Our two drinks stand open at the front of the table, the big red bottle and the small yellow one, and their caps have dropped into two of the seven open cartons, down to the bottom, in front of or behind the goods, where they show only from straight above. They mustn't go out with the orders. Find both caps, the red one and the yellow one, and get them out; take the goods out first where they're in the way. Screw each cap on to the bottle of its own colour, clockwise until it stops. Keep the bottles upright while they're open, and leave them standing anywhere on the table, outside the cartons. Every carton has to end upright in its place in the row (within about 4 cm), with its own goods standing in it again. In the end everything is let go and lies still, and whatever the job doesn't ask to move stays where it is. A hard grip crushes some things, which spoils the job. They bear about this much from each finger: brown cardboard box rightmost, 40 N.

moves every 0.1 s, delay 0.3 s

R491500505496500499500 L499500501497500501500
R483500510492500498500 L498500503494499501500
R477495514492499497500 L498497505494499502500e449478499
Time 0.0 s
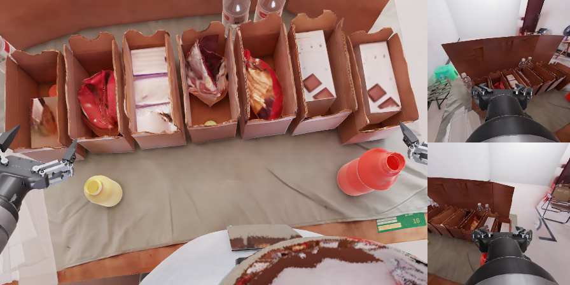C579 R591702306476557579595497531103e599658158 L425705297517559579598502478104e445669154

R479495513493499497500e585454532 L499497505494500503500e415442493
R479500507492497497500 L504504500491501503500
R480503506491498497500 L506504500491500502500
R480501508491499497500e564455565 L509503502492499501500
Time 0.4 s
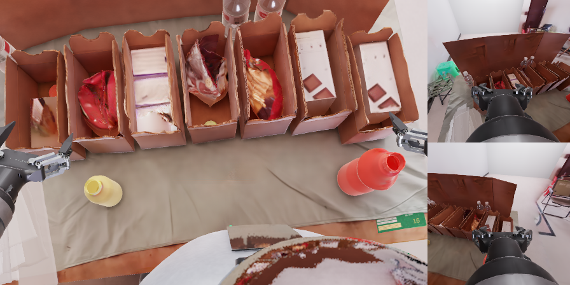C579 R585702310479566572596498529103e615654169 L423704299514565575598502480104e430662155

R478500509491498497500e553461573 L509501504492499501500
R478500510490498496500 L510500506492499502500e446457541
R478499512491498496500 L510500507492498502500e451463547
R479498514491500497500 L512499508491498502500
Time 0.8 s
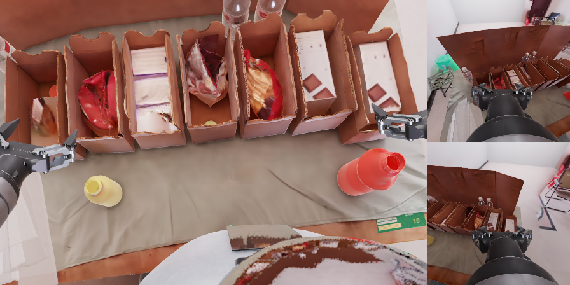C579 R577703313481576562595499530103e641634194 L426705300512574567598500483104e401640162

R482499514490503497500e507396617 L512498509491498502500
R486500514488505495500e483394614 L513497511491498502500e470480559
R483502513487506496500 L513497512491498502500e474478564
R481501514487507497500 L512497513490497502500
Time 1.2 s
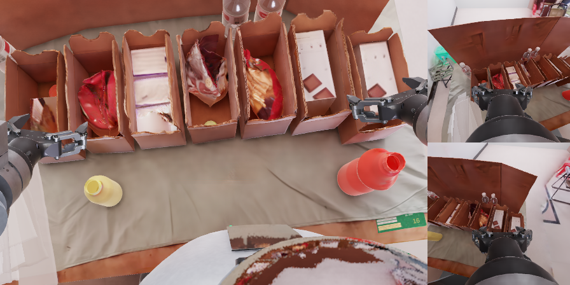C579 R567703317484585551596501528103e648613230 L430705303508582556599499487104e383628182

R480501515487508497500 L512497514489497502500
R479500517487508497500 L513496517489497502500
R480500516487508498500 L512497518489496502500
R489499513493505499500 L506497513494497502500
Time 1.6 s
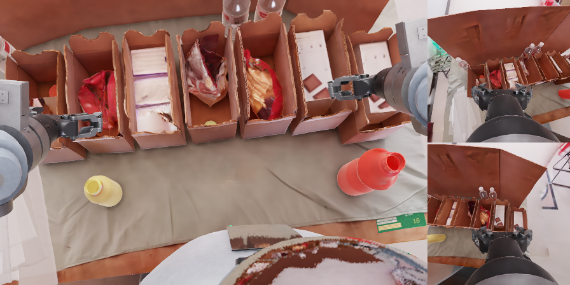C579 R559703321493594533599502517103e636586264 L436705306505591542600498492104e374619208

R491499512494505499500 L505497512494497502500
R489502507492506499500e485506521 L510499510491496501500
R488499512494505498500e507548517 L509496515493497502500
R494501506496503499500 L503498510496498501500
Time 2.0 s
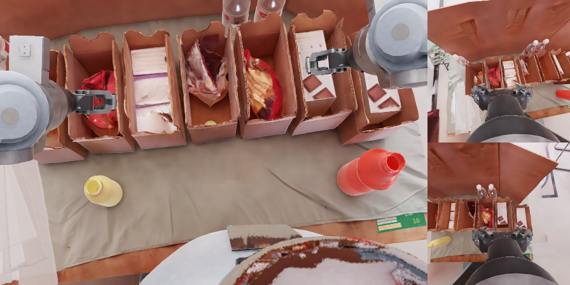C579 R553704323497598518600501508103e625584279 L441705309503596529600498497104e373610231

R495502501498502502500 L503498508497499501500
L504499506496498501500
L505498508497499501500
Re504510499 L503498507497499501500
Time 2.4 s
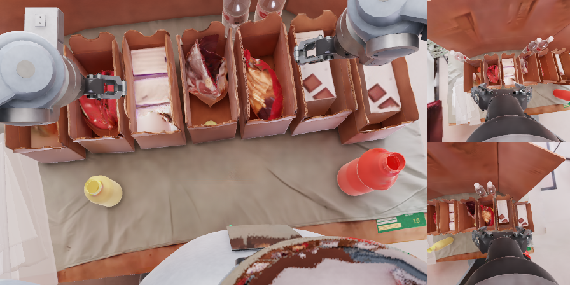C579 R550704326500599513600500503103e625593283 L443704313501598520600499500104e376604244

Re505512498 L503499505497499500500e508487516
L504499506497499500500e509487515
L503499505496498501500
L501500504497498501500
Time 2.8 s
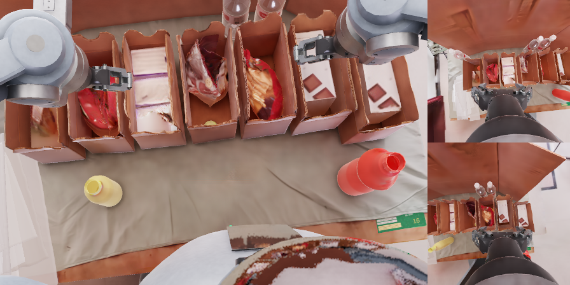C579 R550704326499599513600500503103e626595283 L446704315500599515600500502104e378601251

L500500503
Re503508499
Re503508499
hold
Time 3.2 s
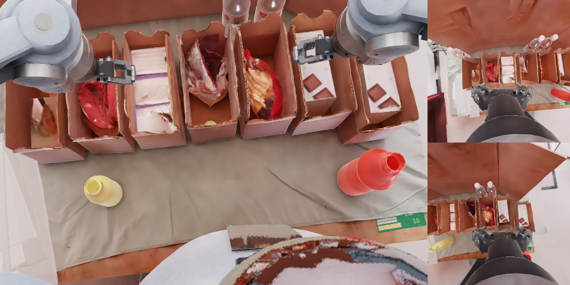C579 R550703326499599513600500503103e627596283 L446704316499599511600500504104e381598255

hold
hold
R493505499499499500495 L497507492504502500500
R486510498499499500495 L493514484507504499500
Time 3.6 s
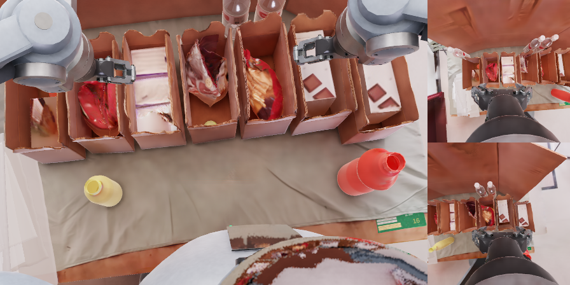C579 R550704326499599513600500503103e626598284 L446704316499599511600500504104e380599253

R482512497499499500490 L494520472506505498500
R481512497499499500493 L495521472506506498500
R481512497499499500490e489517514 L495520472506506498500
R481512497499499500493e490520513 L495520472506505498500
R481512496498499500490 L496520472506505498500
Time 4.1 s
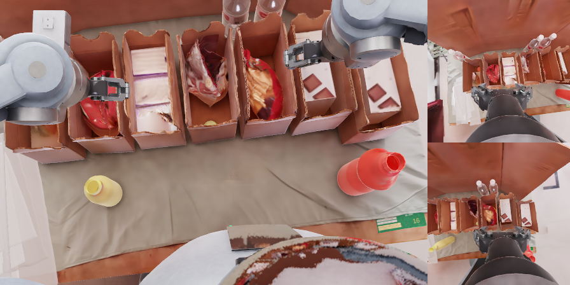C579 R544708325500599512600500504094e623600288 L443710311501597524600500497104e375605242

R481511497498499500493 L496521471506505498500
R482512498499500500490 L495521471506505498500
R482512497499500500493e489519511 L495521471505505498500
R481512496499499500491e490522510 L495520472506505498500
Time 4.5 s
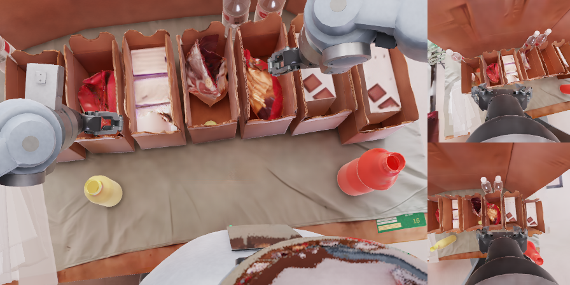C579 R536712324500600510600500506083e617605293 L440717303504594535599500490104e372614222

R480512496498499501494 L494521473506504498500
R481512497498499501490 L494522472505504498500
R482512498499499500493 L493521474506504498500
R481512497499499500492 L492522474506504498500
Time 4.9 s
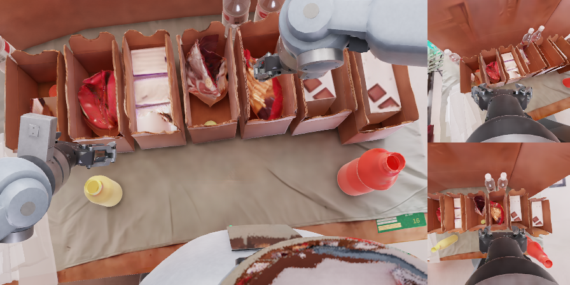C579 R529717322500600508600500507073e612611298 L437724294508589545598500482104e374619201

R481512496499499500495e486520508 L491523474505504499500
R482512497499500500495e487521507 L490524474505504498500
R481512496 L490524474506504497500
R481511497499499500500 L488525474505504497500
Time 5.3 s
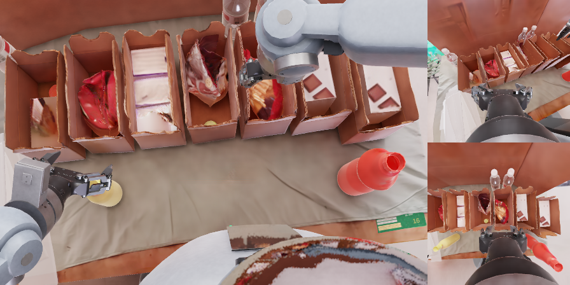C579 R522722322500600507600500508064e605615302 L434731286513583554597501475104e379617187

R481512497 L488525475505504497500
R481512497498499500500 L487524476506504497500e504503491
R482512497 L487525475505504497500e504507491
R482512497498500500494 L487524477505504497500
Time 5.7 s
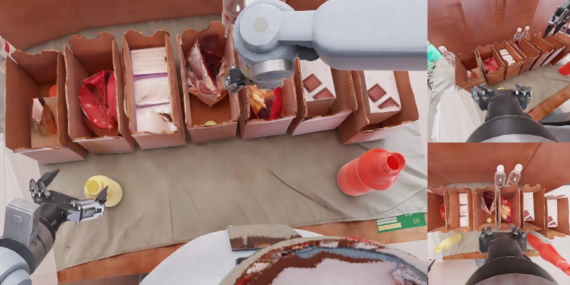C579 R515726320500600506600500509061e599620305 L432739278521576562595500468104e381615182

R481512497499500500494 L487524479506505498500
R481512497499499500494 L487525478506505498500
R482512496 L487525478506504497500
R484512497498499500500 L488523479506504498500
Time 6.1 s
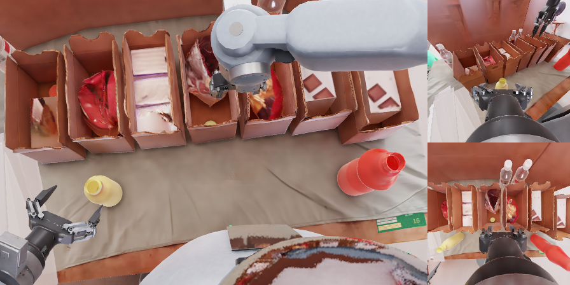C579 R508731319500600504600500510057e591624307 L428747270529568567592499461104e382618180

R486510497 L489520482504503499500e514523480
R489508498 L492516487503502498500e515521479
R493505498 L495510492
R494504498 L496509493502501500500
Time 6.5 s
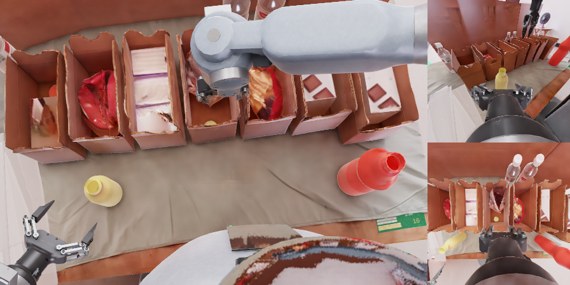C579 R501735318500600502599500511054e585627309 L424755263536561571589500455104e384625178

R494504499 L499508493502502499500
R493504498e496509499 L498509491501502499500e514514484
R495504498e497509499 L498507494501501499500e516514481
R495503497 L496506496502500499500
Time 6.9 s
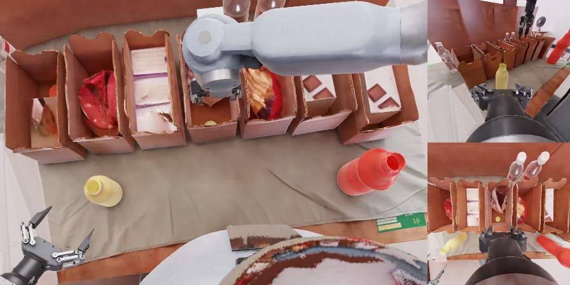C579 R499737317500600502599500511054e582629309 L423759260538557573588501453104e388631172

R495502498499499500500 L497504498
R495502499 L498505495501501500500
R495502499 L501506493e514512486
R496502498 L501505495500501499500e517512484
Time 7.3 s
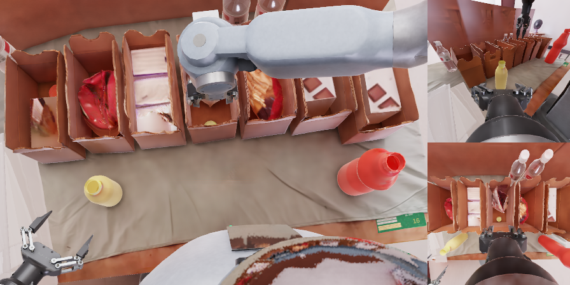C579 R497738317500600501599500512054e581631309 L421760259539555574588501452104e393635168

R498501498 L498502499
R499500499 L498500502
R499500499
hold
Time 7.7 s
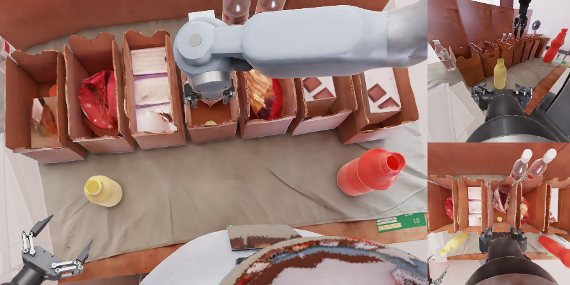C579 R496739317500600501599500512054e580632309 L421762257541554573587501451104e396638165

hold
R500511499499501501494 L504503504
R501522499498501500494 L506505509
R504529499497501499494 L509505510e511514494
R503529500 L509506509e514515492
R503528500 L507504511
